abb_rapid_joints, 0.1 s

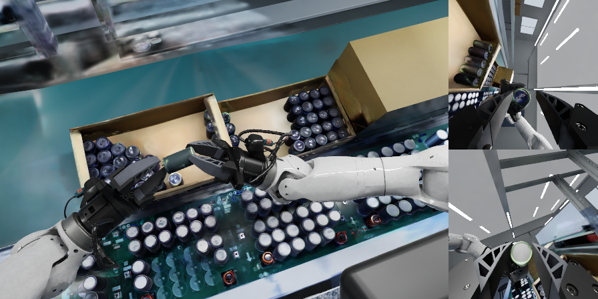R joints -52 -55 5 -93 88 -41 35, 357 114 325, 29 80 52, 90 -5 -42, 35. L joints 152 9 -104 -105 -142 31 -59, 355 184 317, 43 -90 11, 6 15 99, 53. Camera 98 129 834, 44 -14 -89, -31 -95 0
T_ROB_R: MoveAbsJ [-51.6,-54.8,4.7,-93.4,88.0,-40.7,35.4], vmax, fine, tool0;
T_ROB_R: g_MoveTo 34.8;
T_ROB_L: MoveAbsJ [151.8,9.4,-104.1,-105.0,-142.5,31.2,-59.4], vmax, fine, tool0;
T_ROB_L: g_MoveTo 52.5;

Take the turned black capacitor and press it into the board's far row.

T_ROB_R: MoveAbsJ [-51.0,-52.4,4.5,-95.5,83.9,-37.8,32.5], vmax, fine, tool0;
T_ROB_R: g_MoveTo 0.0;
T_ROB_L: MoveAbsJ [150.7,8.9,-104.1,-102.9,-139.8,32.4,-59.5], vmax, fine, tool0;
